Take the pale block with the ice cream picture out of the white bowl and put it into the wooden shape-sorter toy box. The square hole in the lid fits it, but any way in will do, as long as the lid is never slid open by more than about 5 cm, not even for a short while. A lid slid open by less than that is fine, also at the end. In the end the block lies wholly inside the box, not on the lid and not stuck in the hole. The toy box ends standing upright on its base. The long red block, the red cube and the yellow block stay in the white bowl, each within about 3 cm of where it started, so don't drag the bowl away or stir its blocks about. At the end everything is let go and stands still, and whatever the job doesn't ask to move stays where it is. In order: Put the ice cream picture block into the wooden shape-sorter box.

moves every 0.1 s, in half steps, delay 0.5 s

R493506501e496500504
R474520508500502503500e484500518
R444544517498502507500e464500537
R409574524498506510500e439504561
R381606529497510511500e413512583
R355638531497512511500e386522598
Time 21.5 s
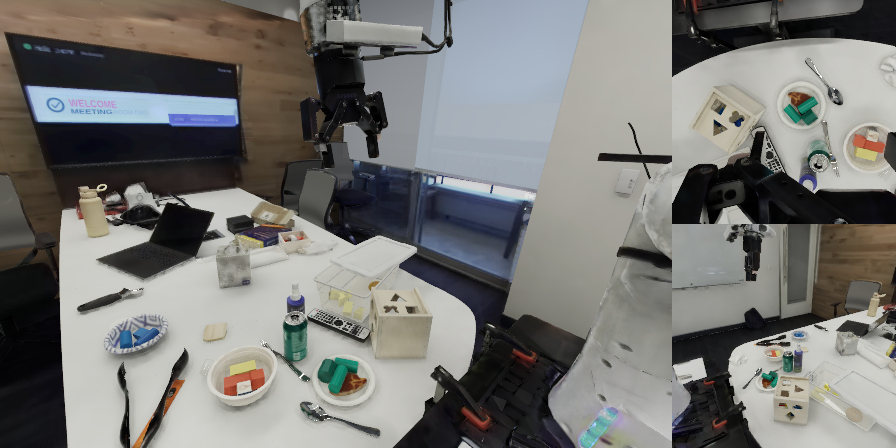C520 R508520368521597492419513443088e598438318

R339666532497514511500e362538605
R333694528498518510500e342558604
R335716522501518510500e331578595
R345736515504520507500e326596581
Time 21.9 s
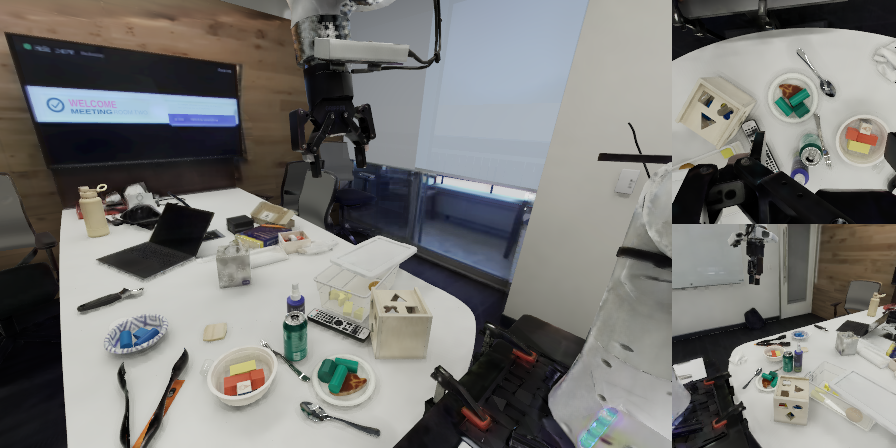C520 R499529371516598492418509444088e592439323

R391668513504514504500e372578554
R402674508507514504500e373588538
R409682507511514506500e378598526
R417704500514514506500e374614516
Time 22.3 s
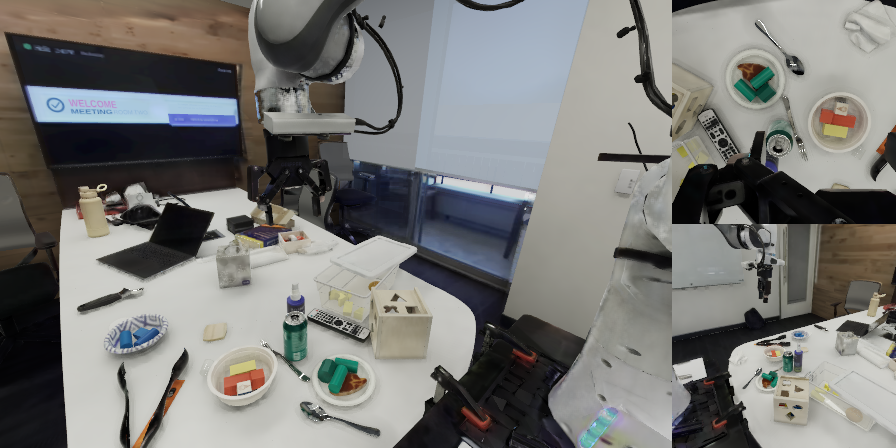C520 R476556373508599489413502450088e574445336

R431720491515514505500e374626507
R446712490515512505500e387628498
R459682495515508505500e405618491
R469638502514506503500e430596487
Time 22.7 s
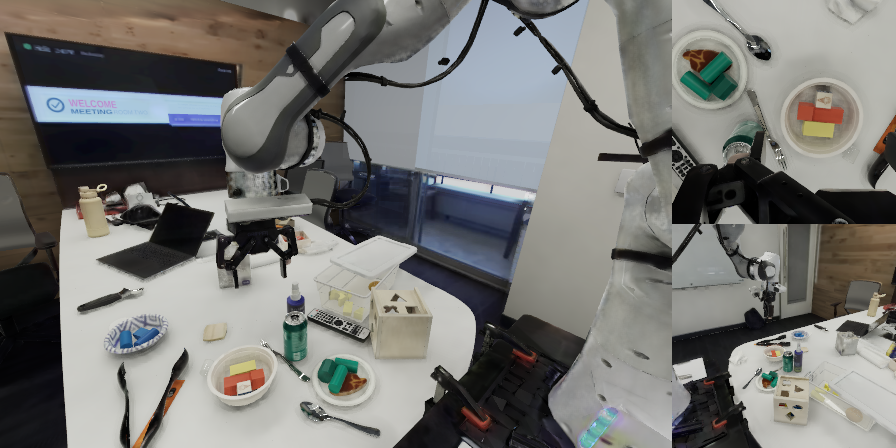C520 R462586372505599490410500456088e554458344

R474586508511504503500e454566489
R477540514508504503500e475536491
R480510517507502504500
R483496517506502503500
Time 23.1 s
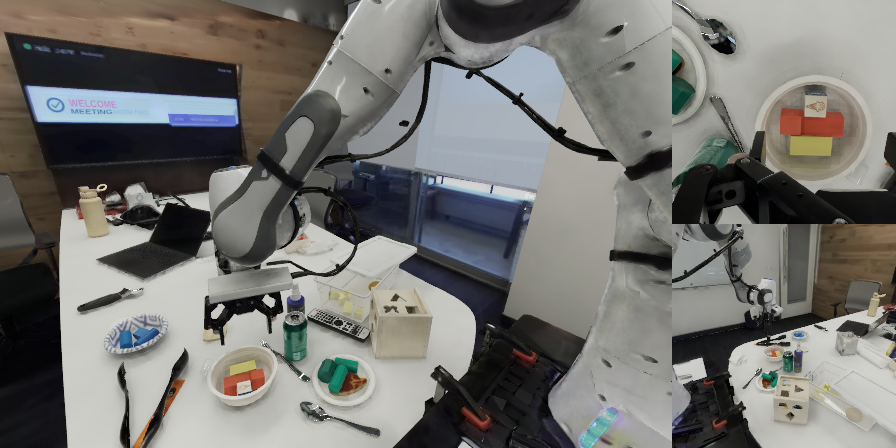C520 R456618368502600495408500461088e539473345

R487494512506502503500
R490496510
R493498510
R496498507
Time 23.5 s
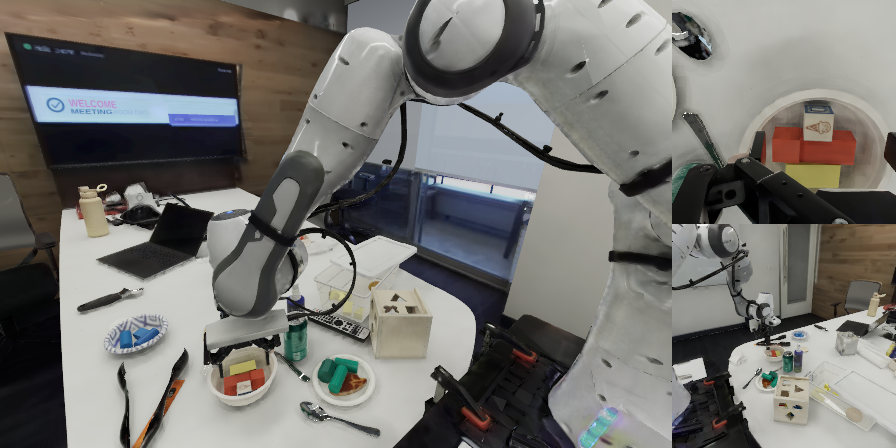C520 R454630368501600498408500462088e533482345

R496500504
hold
hold
hold
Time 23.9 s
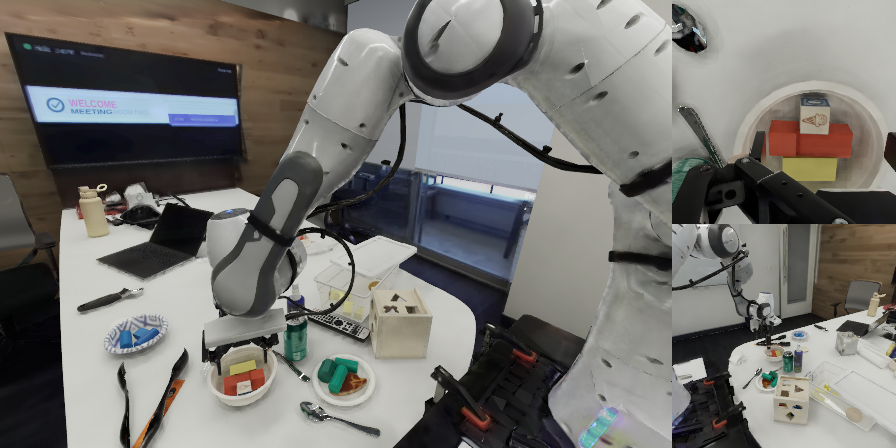C520 R453629369500600499407500462088e532482344

hold
hold
hold
hold
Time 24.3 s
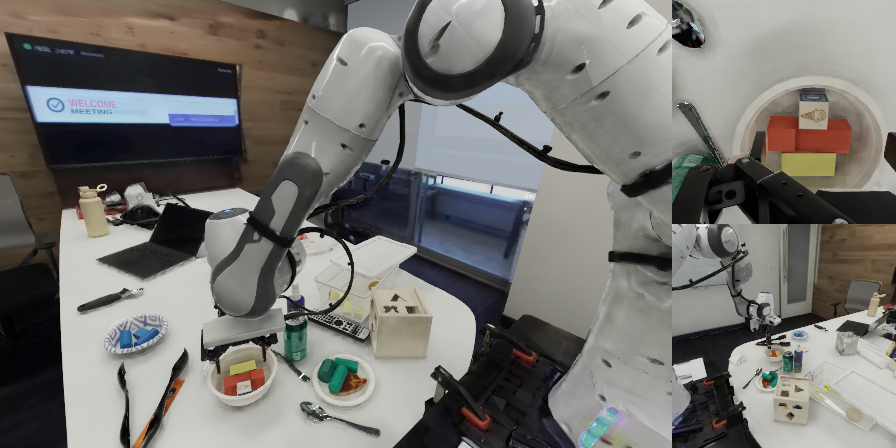C520 R452629369500600500407500463088e532482344

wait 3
R501516499499500501460
R503532500497500506460
R501550499497500508462
R504558499496500510473
R504554496494500508483
R503538494494498506493
R497526494494498506500
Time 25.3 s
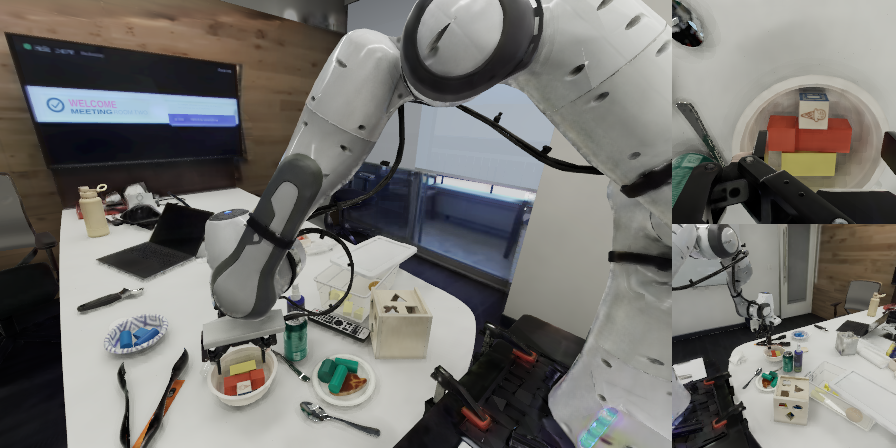C520 R452630370499600500407499463075e531484344

R493518493493498507500
R492516494493496507500
R494518494493496507500
R494516494494496506500
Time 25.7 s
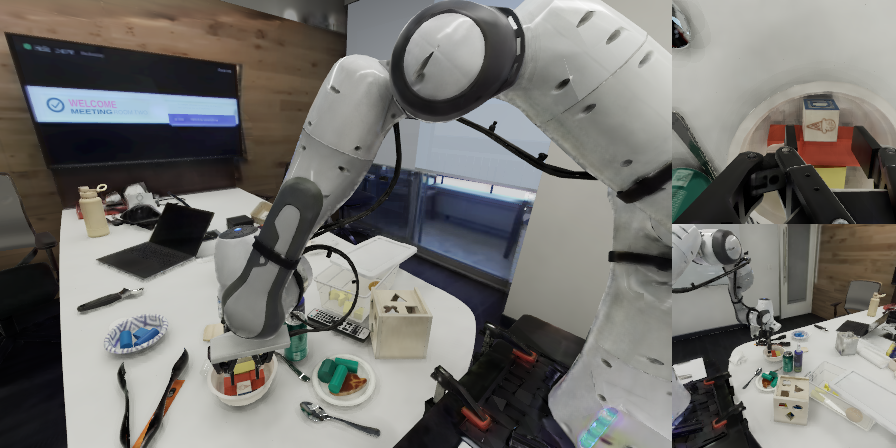C520 R453639370496600501407497464047e530488345

R494516494493498504500
R494516494494498503500
R494512494494498503500
R494508494494498503500
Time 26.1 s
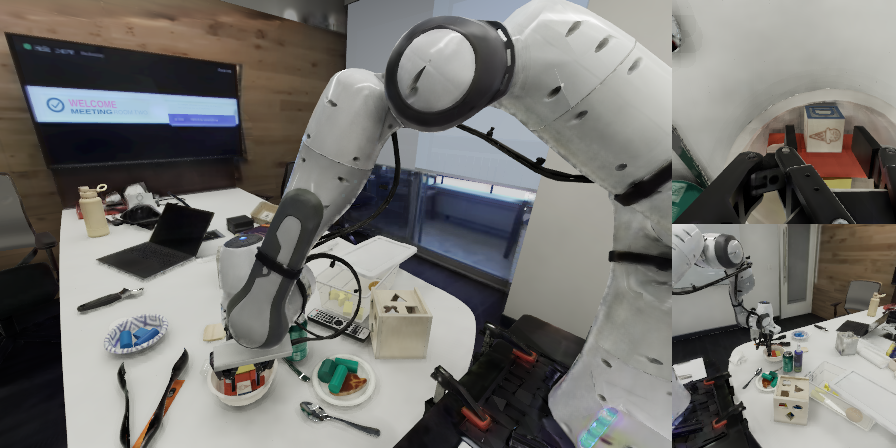C520 R453642370494600501407495464047e529490346

R494504494494498503500
R494500494494498503500
R496498493494498503500
R497498494494498503500
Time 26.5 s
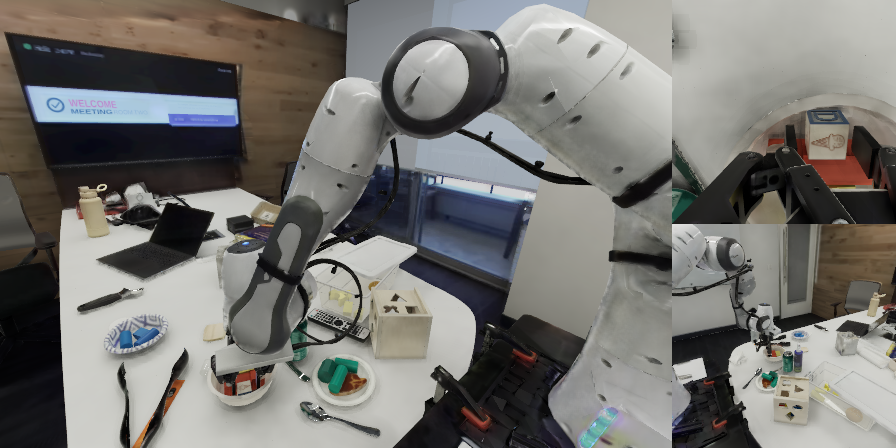C520 R453644370493600500407494464047e528492347

R499498496494498503500
hold
hold
hold
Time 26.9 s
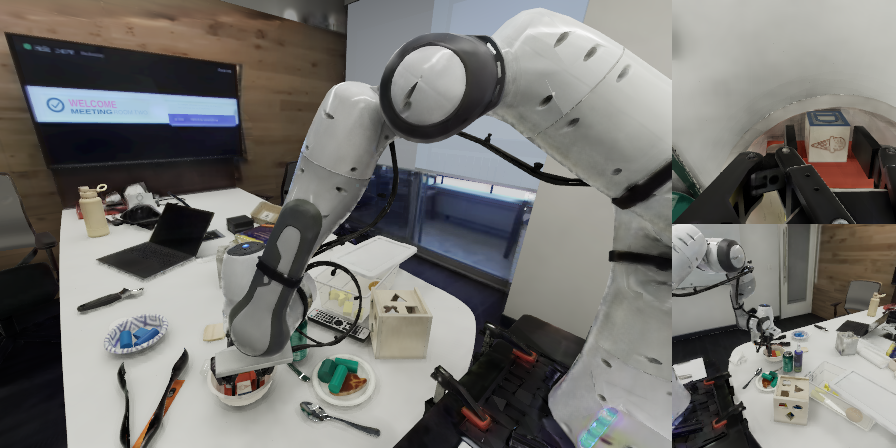C520 R452645370493600500407493463047e528493348

hold
hold
hold
hold
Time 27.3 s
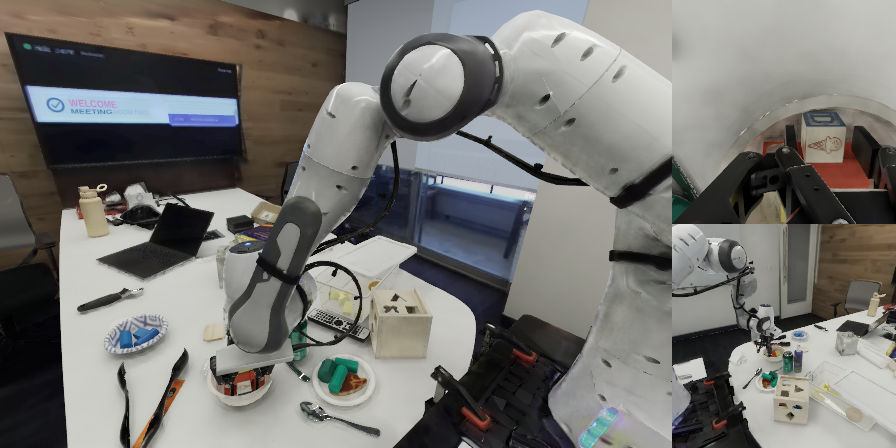C520 R452645370492600498408491463047e529493349

hold
R503500500501500499460
R503500500501500499460
R503500500501500499460
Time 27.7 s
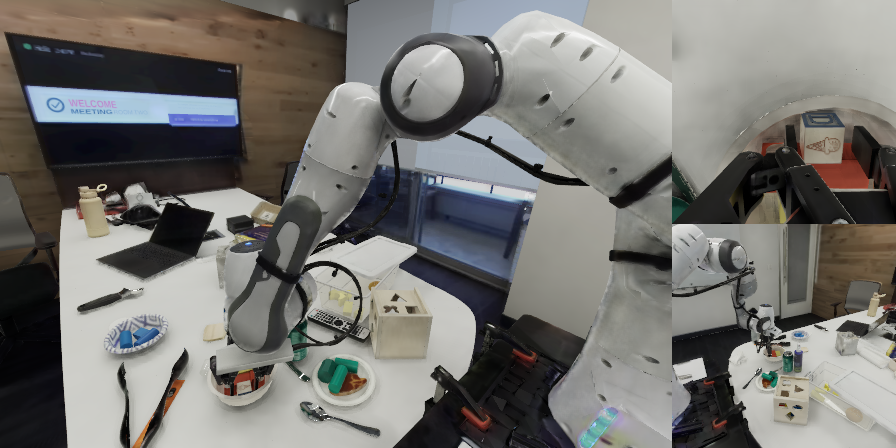C520 R452645369491600497408491463047e529493349

R503500500501500499467
R503500500501500499471
R503500500501500499471
R503500500501500499471
hold
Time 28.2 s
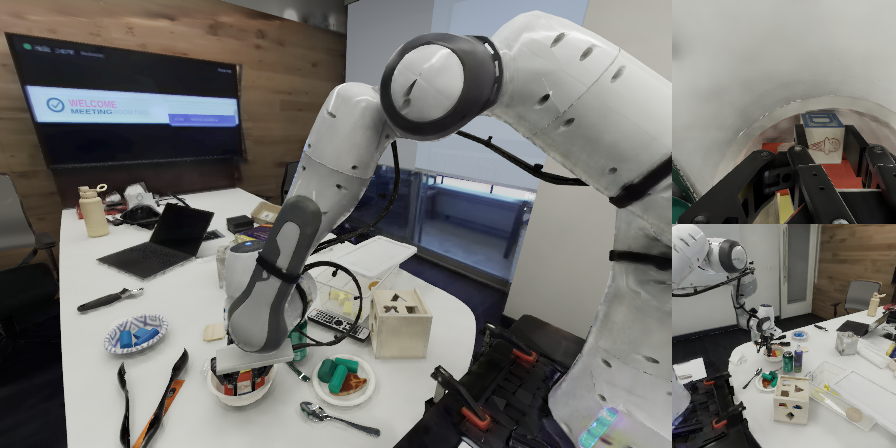C520 R452645369491600497408491463029e529493349

hold
hold
hold
R504482496
R509466492
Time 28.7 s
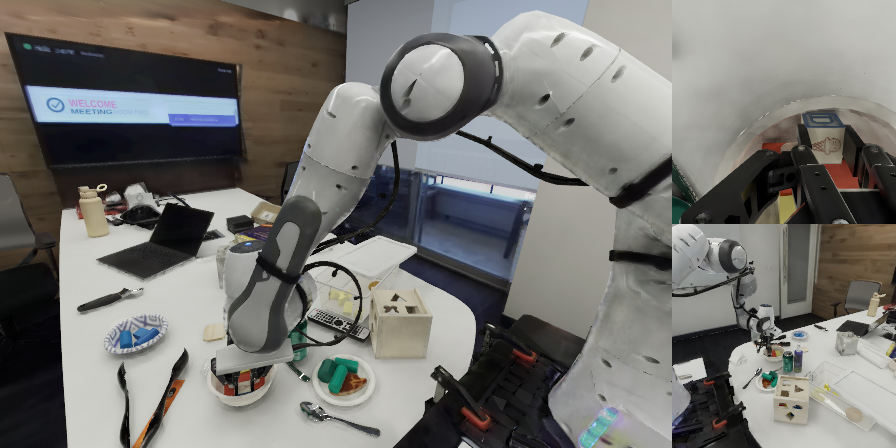C520 R452645369492600497408491463029e529493349

R507430493
R507396496
R510362502
R520340503
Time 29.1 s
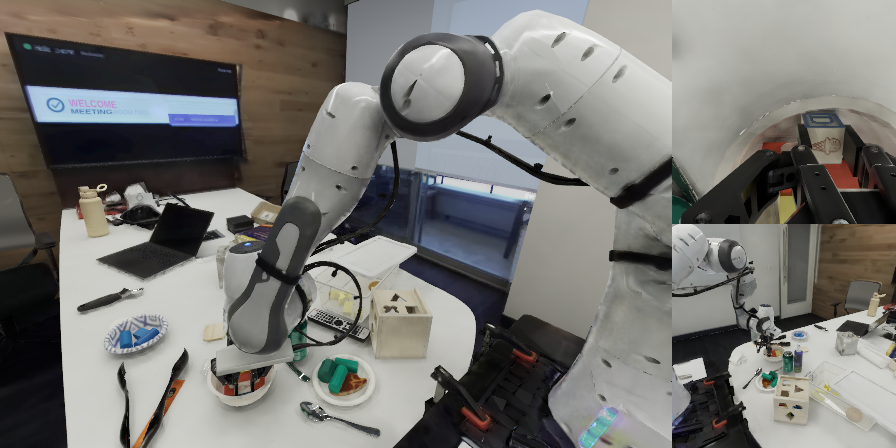C520 R452645369492600498408492462029e529492348

R541334511
R562338515499504496490
R593358527502508496490
R615378536502512496490
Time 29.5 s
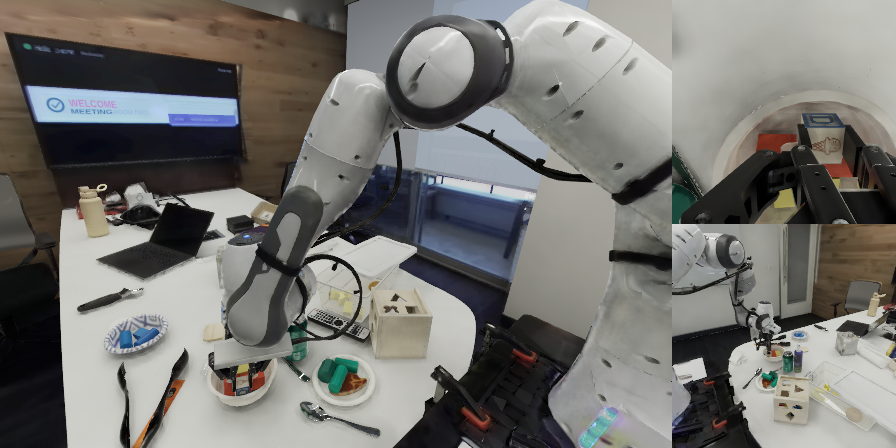C520 R451638369490600498408491462029e531488347

R627412537503512497490
R624436534503512497490
R617454529503510497490
R605468529504510502490
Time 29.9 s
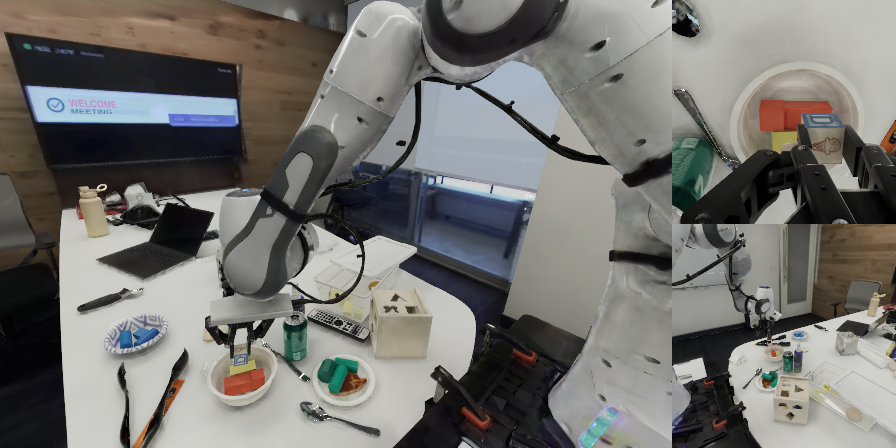C520 R454615372490600500408491463029e540471345

R600474532506510503490
R598480533506508503490
R598480536507508502490
R597480537507506502490
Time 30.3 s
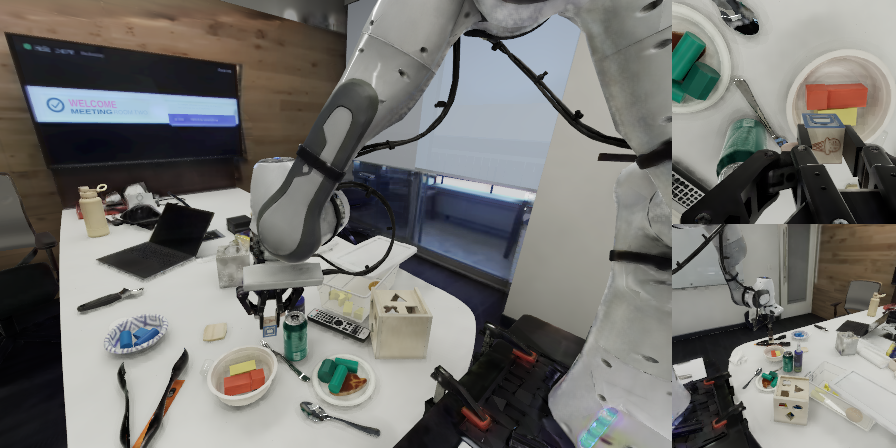C520 R470605378493600502405494469029e551460344

R594480537507506502490
R594480537507506504490
R594480537507506504490
R594480537507506504490
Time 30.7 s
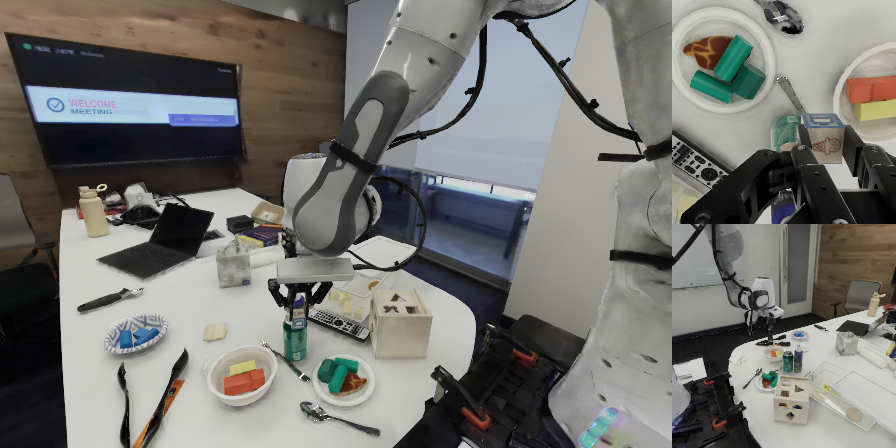C520 R485605383493600504403494475029e557455343

R593478539507504502490
R593478539507504502490
R590478539507502502490
R588480537507502504490
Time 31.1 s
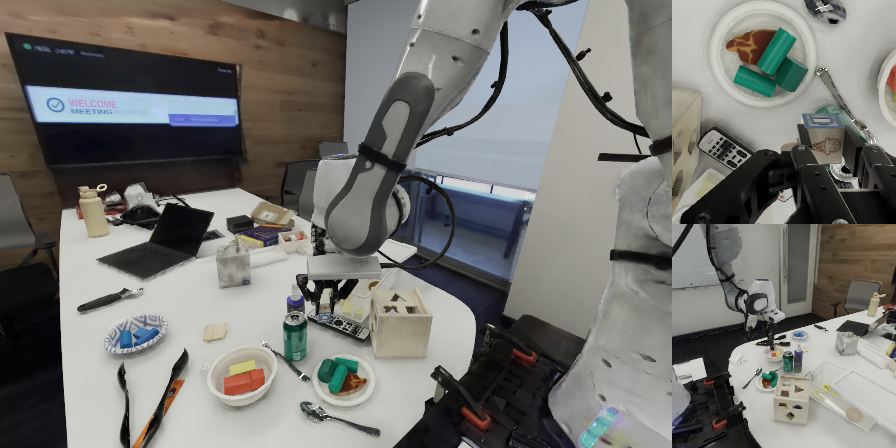C520 R499605389493599508402495480029e562452343

R588482537507502504490
R591482537507504504490
R590482539507504502490
R590482539507502502490
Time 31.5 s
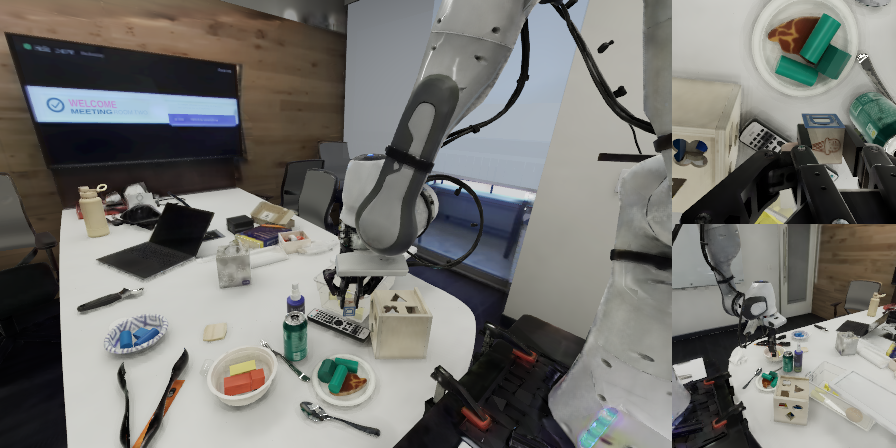C520 R513604394495599511401496486029e567449344

R585482537506502503490
R584488536507502504490
R584490536507502504490
R578494536507502504490
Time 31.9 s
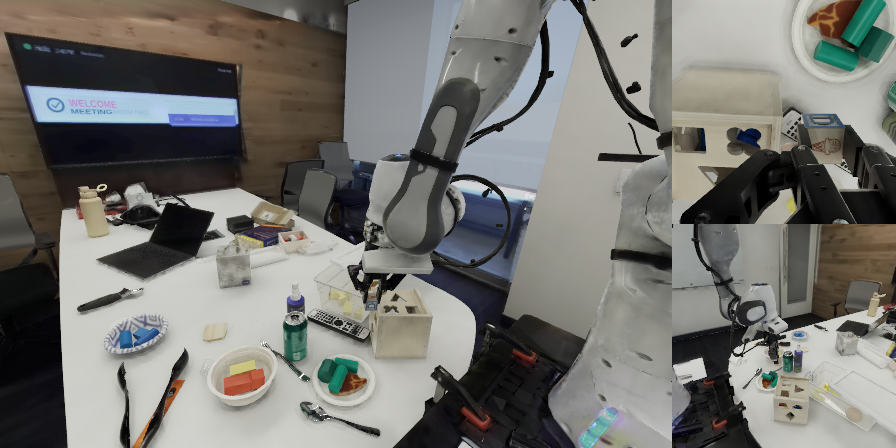C520 R527604400495599514400496491029e571448345

R560492528506500503490
R546496525
R536500523504496502490
R532504522
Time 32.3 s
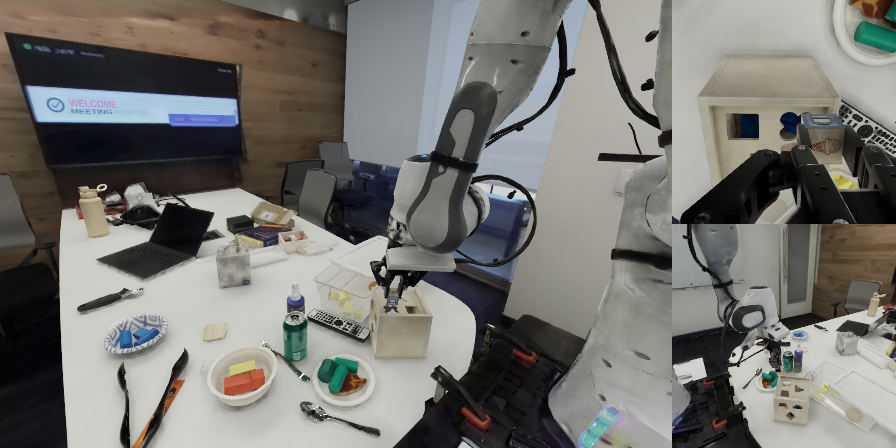C520 R541604405496598517400496495029e575447347

R528508520504496502490
R524510519
R517510514
R510512513
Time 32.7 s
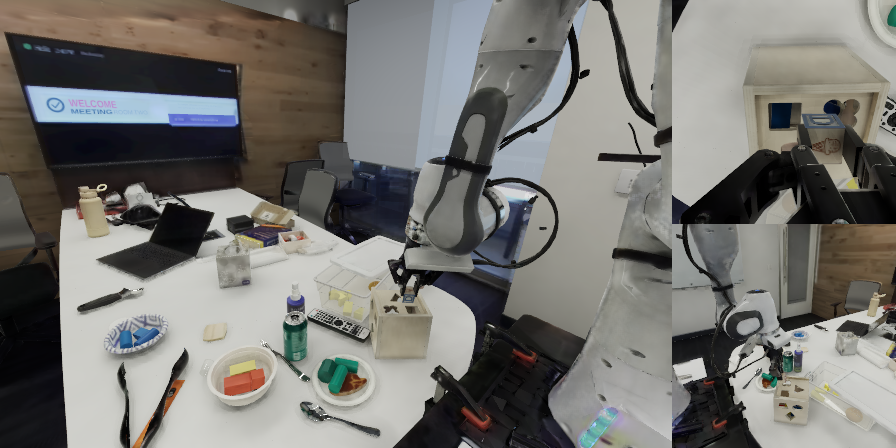C520 R550605409496598519400496498029e577447349

R505514511501494501490
R503518511501494501490
R501518513501494501490
R498514513501494501490
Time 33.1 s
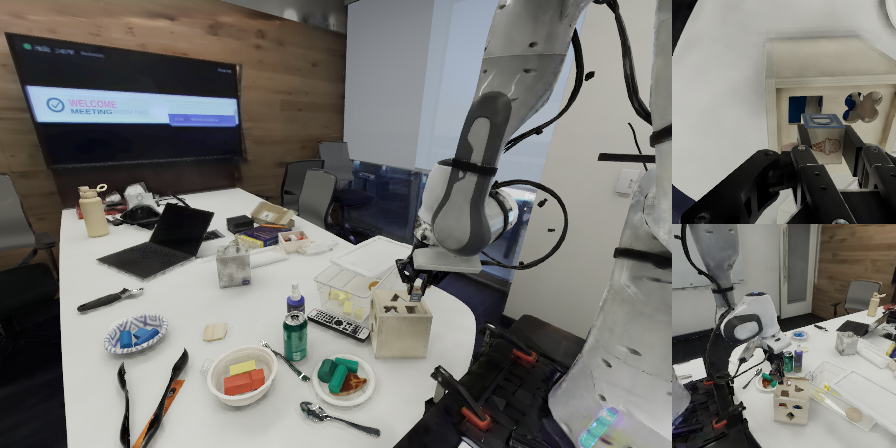C520 R554605410496598520400496500029e578447351

R495510513501494501490
R493506513501494501490
R491502514501494501490
R491502514501494501490
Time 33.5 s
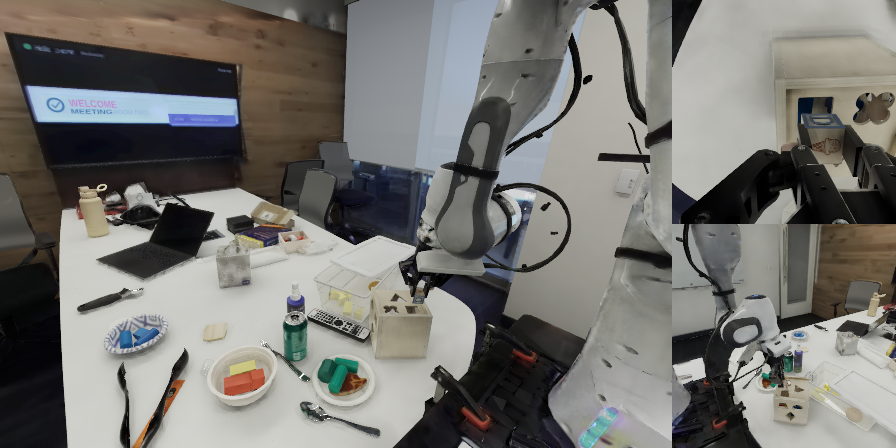C520 R556608411496598520400496500029e577448353

R491502514501494501490
R493502513
R496502510
R497502506
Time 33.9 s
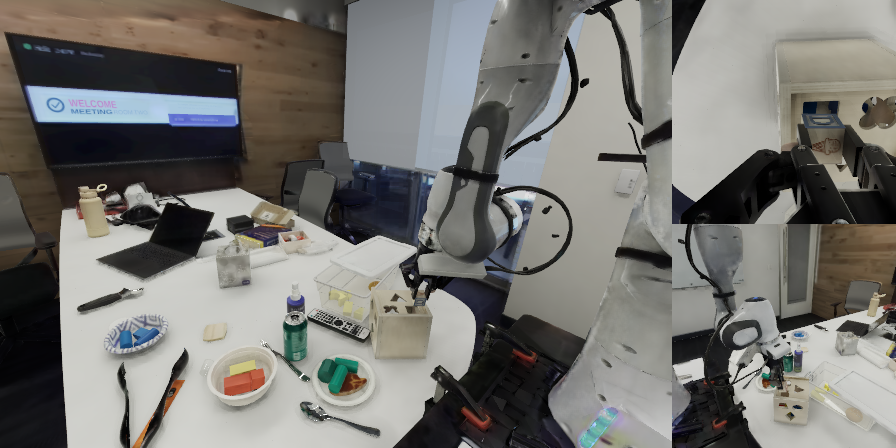C520 R557609410496598520400496500029e577449355

hold
hold
hold
hold
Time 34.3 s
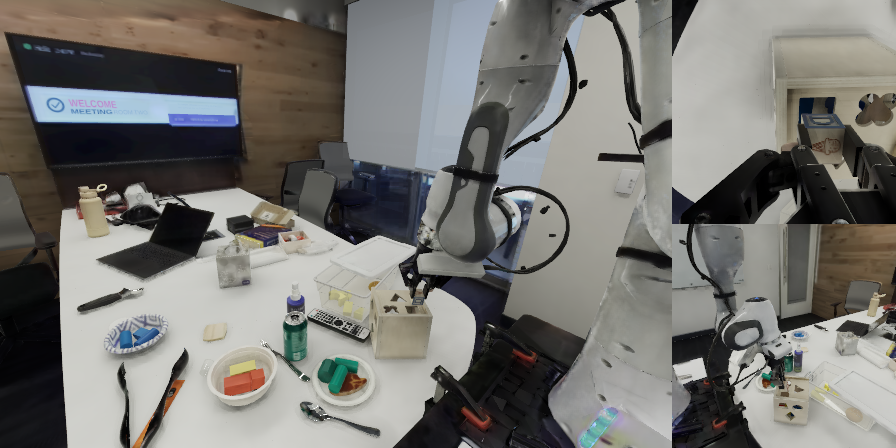C520 R556609412495598520400495498029e577449356

hold
R499506499
R496512498
R496512498
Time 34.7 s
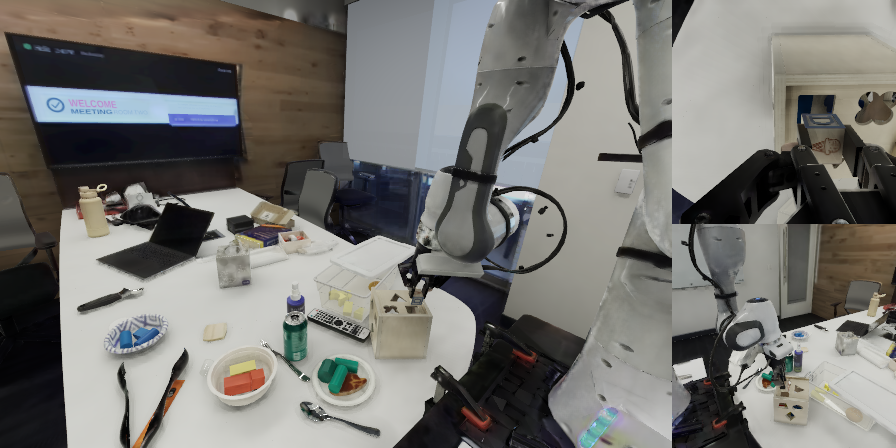C520 R556609412495598520400495497029e577450356

R496516498
R496518501500500500490
R496518501
R499518501
R500520503
R500518503
R500516503
